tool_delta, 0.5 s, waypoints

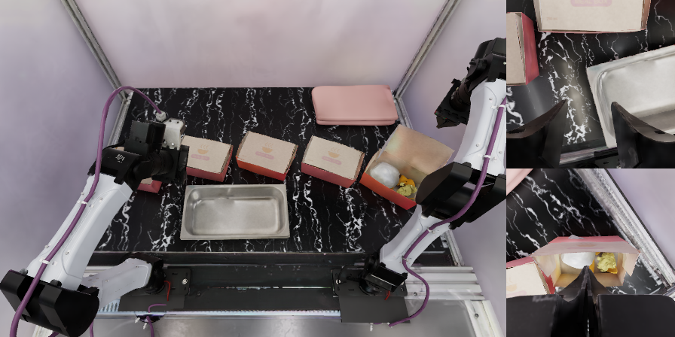R 507 593 490, 30 87 39, 79 0 -61, 0. L -224 662 377, 14 81 57, 97 0 -24, 49. Camera 853, -1 86 51, 100 1 0

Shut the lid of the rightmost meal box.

R496490573501502498500 L500500500500500500501
